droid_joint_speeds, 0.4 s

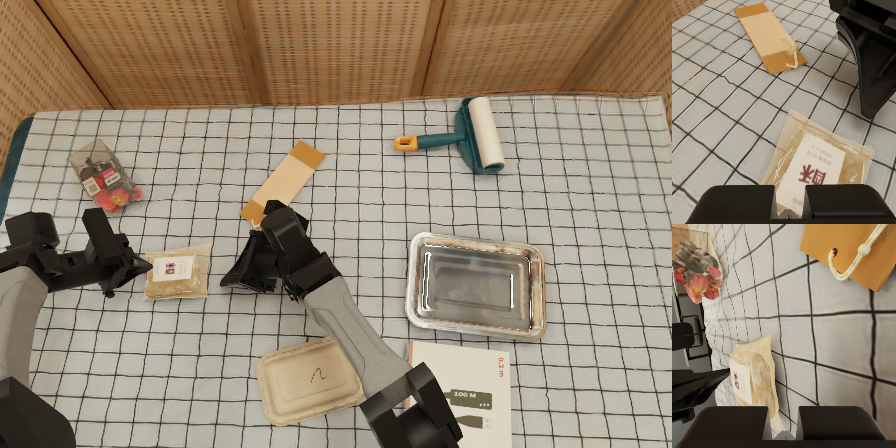R joints 33 153 127 -17 -35 60, 455 198 33, 19 80 -57, -10 -56 -82, 0. L joints 23 135 108 -54 49 76, 481 347 37, 40 -65 -64, -85 -53 1, 0. Camera 244 -14 871, 37 1 -93, 2 -100 -1

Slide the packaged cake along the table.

[0.03, 0.00, -0.06, 0.12, 0.10, 0.10, 1.00, 0.06, 0.02, -0.02, -0.04, 0.01, 0.09, 1.00]
